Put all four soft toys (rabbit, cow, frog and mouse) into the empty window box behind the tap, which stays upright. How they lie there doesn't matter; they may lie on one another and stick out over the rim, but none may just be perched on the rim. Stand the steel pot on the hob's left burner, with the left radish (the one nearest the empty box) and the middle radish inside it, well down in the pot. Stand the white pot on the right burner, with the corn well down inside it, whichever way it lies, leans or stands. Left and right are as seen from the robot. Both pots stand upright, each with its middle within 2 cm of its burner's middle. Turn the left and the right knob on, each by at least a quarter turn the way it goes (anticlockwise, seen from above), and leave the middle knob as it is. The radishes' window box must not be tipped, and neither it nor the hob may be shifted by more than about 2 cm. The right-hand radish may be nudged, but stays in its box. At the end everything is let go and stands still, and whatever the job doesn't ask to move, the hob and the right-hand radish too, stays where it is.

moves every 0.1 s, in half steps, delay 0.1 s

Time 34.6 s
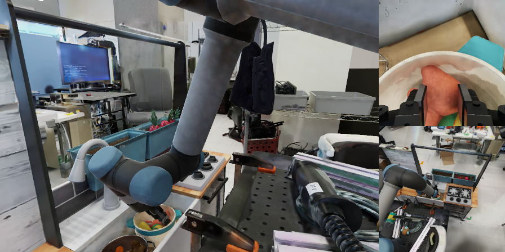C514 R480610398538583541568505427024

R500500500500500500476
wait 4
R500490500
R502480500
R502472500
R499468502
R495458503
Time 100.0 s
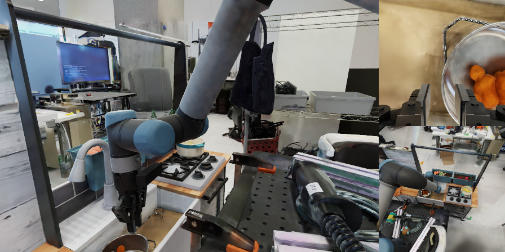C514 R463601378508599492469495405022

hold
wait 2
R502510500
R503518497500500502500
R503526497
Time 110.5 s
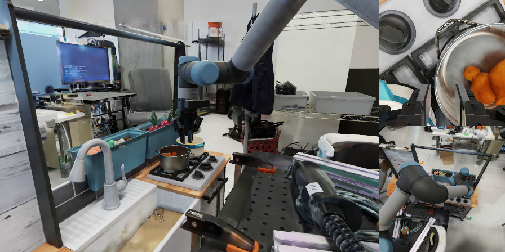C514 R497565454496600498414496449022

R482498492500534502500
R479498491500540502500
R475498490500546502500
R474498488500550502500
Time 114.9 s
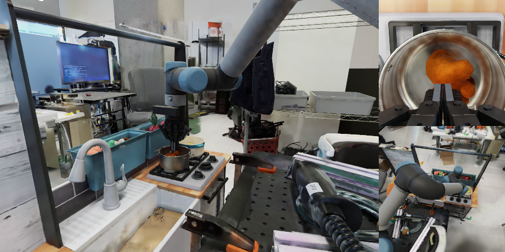C514 R486569446498600497410500543008

R498500499494500493536
R501504498500500500523
R500504498500500500511
R501504498
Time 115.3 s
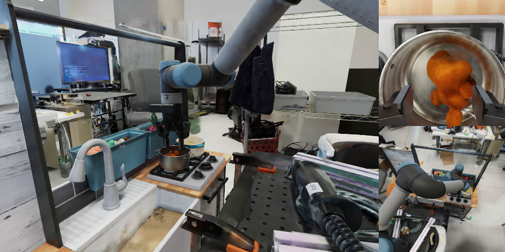C514 R485569446503600493410505542050

hold
hold
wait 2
R500512498492494510500
R500522498485486522500
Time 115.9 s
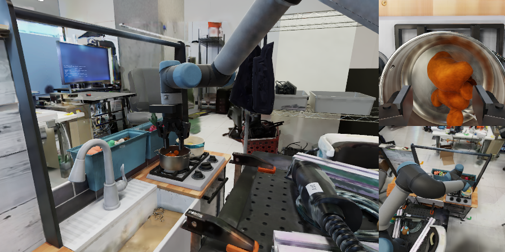C514 R485569446502600492409505542050

R500530498482484527500
R501532498484486525500
R501534496489492515500
R499532496496496507500
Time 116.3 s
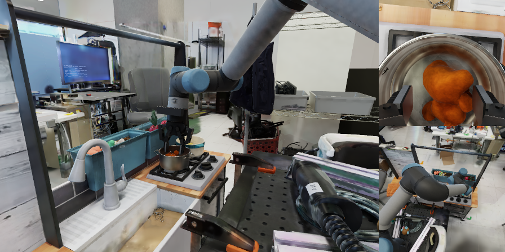C514 R485574445489598483406495534050

R497530495
R497530495
R499522494
R499512496
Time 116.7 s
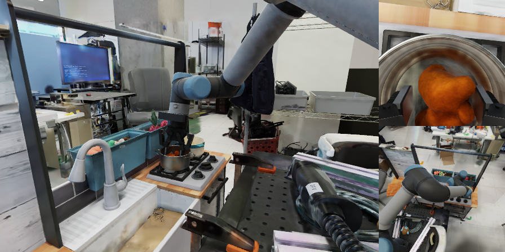C514 R484579445487598482406494533050

R500504498500500498460
R500502498500500498460
R500502498500500500460
R500502498500500500465
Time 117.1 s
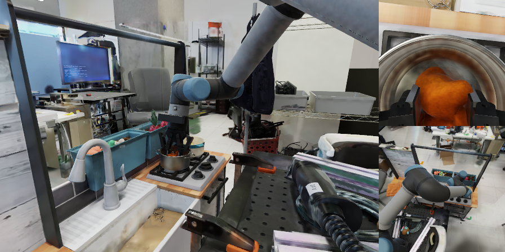C514 R484580444488598482406494533033

R500500500500500500467
R500498502500500500467
R500500500500500500467
hold
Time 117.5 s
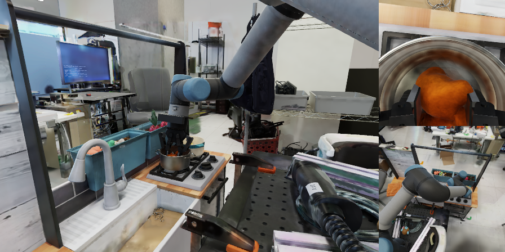C514 R484580444488598482406494533033

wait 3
R503482505
R506466509
R508438515
R508422516
R506408517
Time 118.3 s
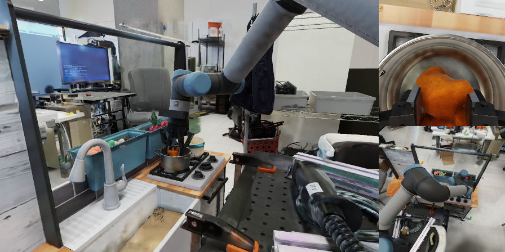C514 R485574445488598481406495533033

R505404513
R502434510
R500464508
R500490506
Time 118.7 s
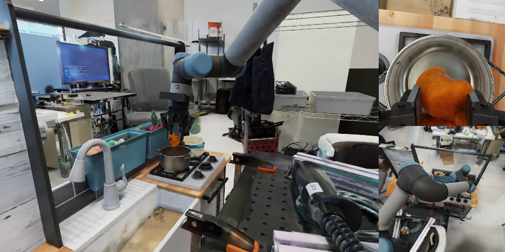C514 R486561446488597481406495533033

R500492506
R501494504
R501494504
R500496502
R500496502
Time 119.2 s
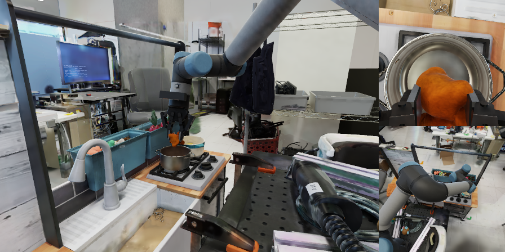C514 R486560447488598482406494533033

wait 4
R490490492506488499490
R480482485514478498490
R469472475522466496490
R466472472524464496490
R463470470523462494490
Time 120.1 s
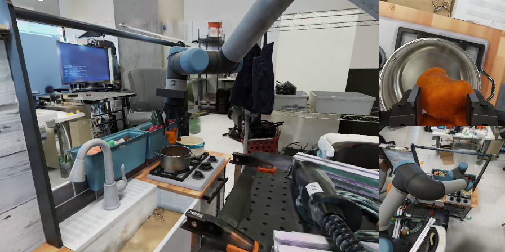C514 R482556444492599491401493516033

R463470468523462494490
R463470468524462496490
R463470468524462496490
R463472468524462496490
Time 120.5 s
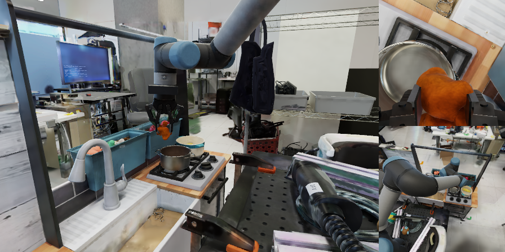C514 R476551440495600503400495494033

R463470468523462494490
R463472470523462494490
R464472472523462494490
R467480477522466496490
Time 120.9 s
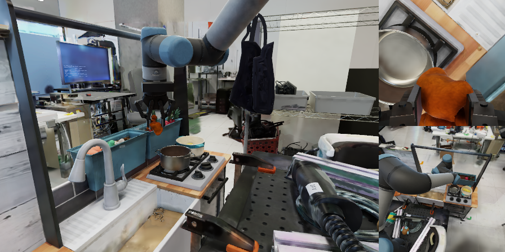C514 R470545435496598517404501471033

R470484481518470497490
R470490489516474496490
R469492491516472496490
R467496498517472496490
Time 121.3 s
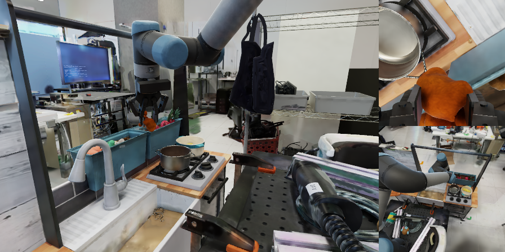C514 R464541433493595529413509452033

R467502500516472496490
R468506504516476496490
R469508508514476497490
R469510510514478497490
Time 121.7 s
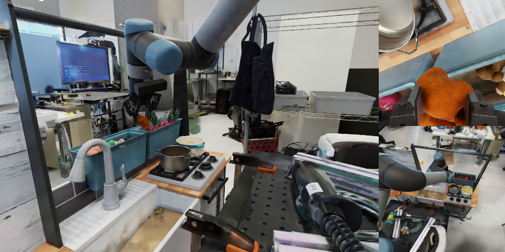C514 R459540434490592537420515441032

R468512510514476497490
R469516510514476497490
R469520510516474496490
R473526509512480497490
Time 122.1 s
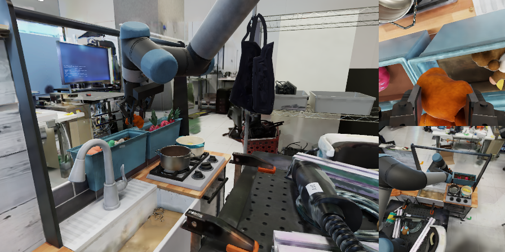C514 R454540437486589544430522432032

R477532506508486498490
R482536503502494500490
R487540499
R491542498
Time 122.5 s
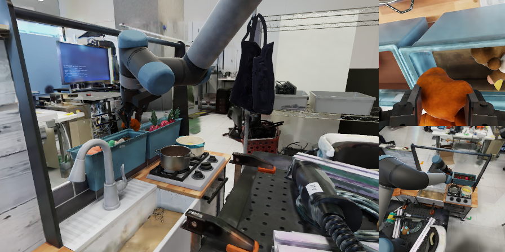C514 R450544439483587547436526428032

R493542498
R493542498
R493540498
R495530497500500498519
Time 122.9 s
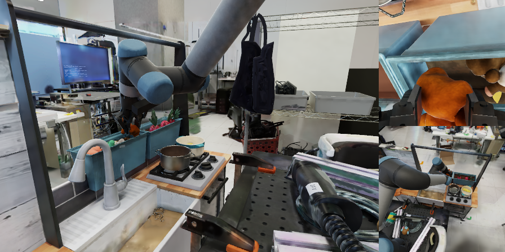C514 R449551439483587547436526428032

R497518497500500498519
R497510495500500498519
R497510495498500500514
R497510495
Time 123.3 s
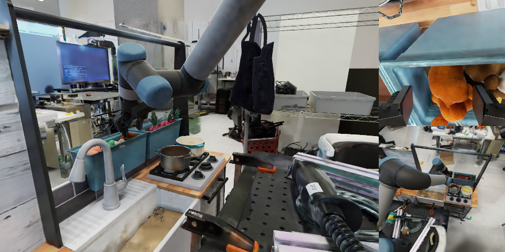C514 R449552439483587547436527428051

R499508496
R501506498
hold
hold
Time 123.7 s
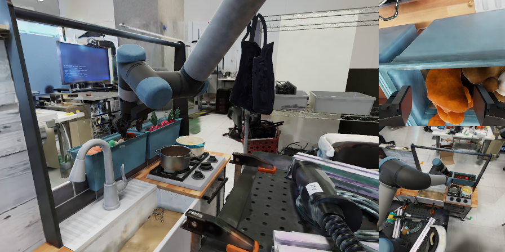C514 R449553438483587546436526428052

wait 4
R502488500
R506476499
R518456497
R528442497
R549430498
R562428501
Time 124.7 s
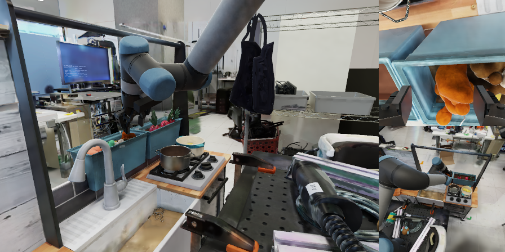C514 R452546437483587546436526428052

R566434502
R559438504
R534460504
R516476504
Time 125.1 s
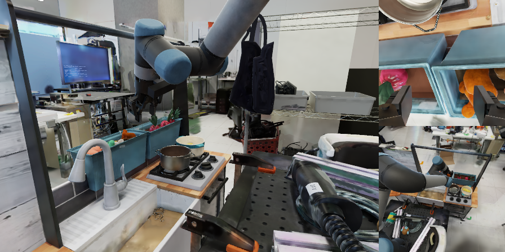C514 R464535437483587546436526428052

R501490504
R500492502
R500494502
R500496502
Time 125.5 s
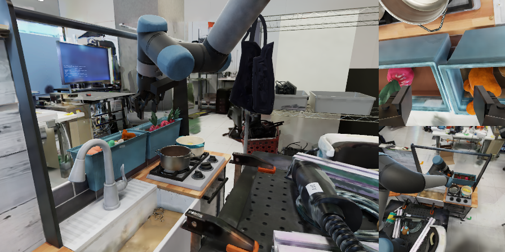C514 R464535437483587546436526428052

hold
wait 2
R504502532494492500500
R517508599478480504500
R538508657467468508500
